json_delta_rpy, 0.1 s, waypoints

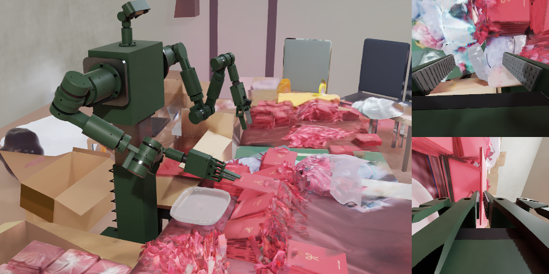R 476 -34 121, 97 1 -23, 23 3 97, 7. L 395 429 180, 29 -1 -96, -1 -100 1, 85. Camera 947 -1676 918, -32 88 -34, 94 34 0

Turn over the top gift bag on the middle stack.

{"right": {"position": {"x": -0.3, "y": 1.2, "z": 16.4}, "rotation": {"roll": 0.5, "pitch": -1.4, "yaw": -0.1}, "grip": 0.00}}
